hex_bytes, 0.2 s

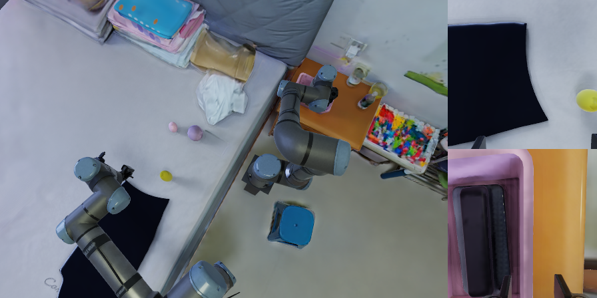R 456 1334 653, 4 100 8, -48 9 -87, 40. L -413 1132 163, 3 100 -2, 58 0 81, 87. Camera 1445, 0 96 27, 100 0 0

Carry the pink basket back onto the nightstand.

7FC84666F7F980180116F800800800800800800000
